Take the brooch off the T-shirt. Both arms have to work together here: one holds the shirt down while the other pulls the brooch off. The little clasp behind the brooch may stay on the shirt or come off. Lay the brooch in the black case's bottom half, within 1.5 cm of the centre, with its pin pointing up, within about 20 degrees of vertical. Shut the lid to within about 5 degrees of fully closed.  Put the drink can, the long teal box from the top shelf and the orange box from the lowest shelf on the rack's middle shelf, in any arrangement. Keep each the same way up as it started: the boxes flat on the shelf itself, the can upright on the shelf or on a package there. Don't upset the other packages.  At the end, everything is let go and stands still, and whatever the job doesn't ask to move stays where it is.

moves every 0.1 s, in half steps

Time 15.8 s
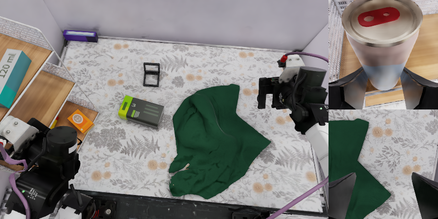C568 R595666332507570571599485505092 L405641288414514550550502586053

hold
hold
hold
hold
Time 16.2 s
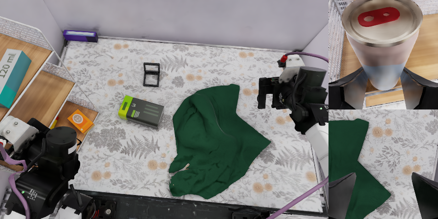C568 R595666332507570571599485505092 L405641288414514550550502586053

L502500502500500500526
L502500502500500500526
L502500502500500500525
hold
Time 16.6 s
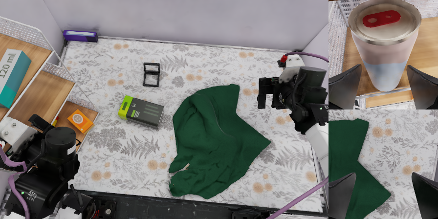C568 R595666332507570571599485505092 L404640288413512549549501587077

L504506504
L504506504
L504506502
L514504497498518496500
L525504492498534498500
